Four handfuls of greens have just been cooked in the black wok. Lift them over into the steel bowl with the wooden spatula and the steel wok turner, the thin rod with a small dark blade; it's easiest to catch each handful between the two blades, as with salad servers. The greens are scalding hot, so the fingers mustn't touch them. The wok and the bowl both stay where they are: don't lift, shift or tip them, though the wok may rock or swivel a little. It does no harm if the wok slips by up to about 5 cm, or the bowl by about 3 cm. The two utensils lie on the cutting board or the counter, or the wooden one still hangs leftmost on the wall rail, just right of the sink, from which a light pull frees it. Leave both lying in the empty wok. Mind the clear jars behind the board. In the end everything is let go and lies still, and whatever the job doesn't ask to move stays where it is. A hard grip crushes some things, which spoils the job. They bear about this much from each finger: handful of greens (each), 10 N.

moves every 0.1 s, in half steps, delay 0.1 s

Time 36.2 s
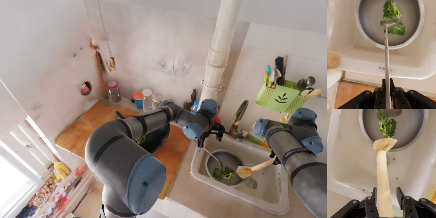C545 R654704364501599489513511599042 L561710388503600500475500403010

R495426491 L463422490
R470404485501494502490 L437398473502494499490
R446392481501490502490 L414386459502492499490
R420384483501488502490 L393380444502488499490
R401382483502486503490 L379378436503486498490
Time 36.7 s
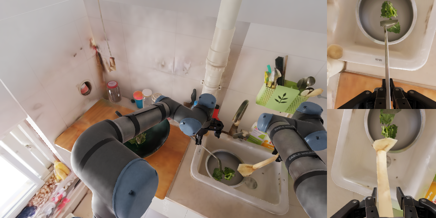C545 R651693362501599489511511599042 L555698386503600500477501403010

R389380488502484503490 L368378430503484498490
R382382490502484503490 L363378429503484498490
R374382497502482503490 L358380432503482498490
R371384504502482503490 L354382434503482498490
R365386512502482503490 L350384439503480498490
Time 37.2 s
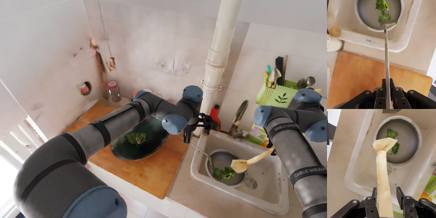C545 R633674361500600490502510600042 L533678375504600502486503401010

R362388519502480503490 L347386441503480498490
R357392527502480503490 L343390446503478498490
R353396536503478505490 L340394450503478498490
R348400546501476506490 L337400456503478498490
R346404554501476506490 L335404460503476498490
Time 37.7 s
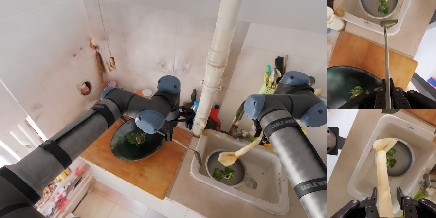C545 R611657365499600492491508599042 L510661367505600504497504400010

R340412565501474506490 L334412466503476498490
R338420573501474506490 L334418470503474498490
R337432583501474506490 L337430478503474498490
R337440590503472505490 L337438482505472497490
R337452597503472505490 L341450489505472497490
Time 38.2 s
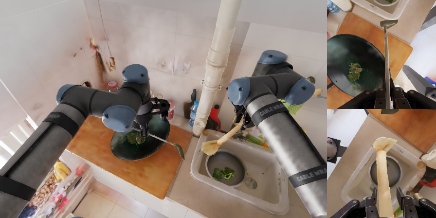C545 R588645376497600492477507597042 L485649363505600507510506401010

R338462604503472505490 L343460493505472497490
R340474610501472506490 L347472500505472497490
R340484614501470506490 L351482502505472497490
R343496619501470506490 L356496506505472497490
R345508623501470506490 L361506510505470497490
